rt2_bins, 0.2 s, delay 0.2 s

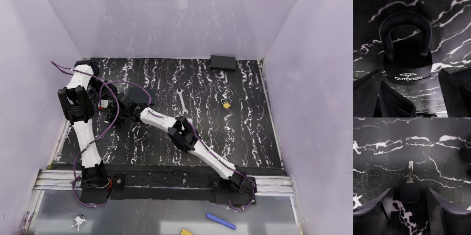R 310 317 20, -1 87 -50, 100 1 0, 46. L 426 344 26, -8 -11 -99, 76 -65 1, 78. Camera -130 -46 929, 46 1 -89, 2 -100 0

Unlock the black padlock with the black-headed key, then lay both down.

0 123 117 146 128 128 128 128 120 128 143 128 128 128 38
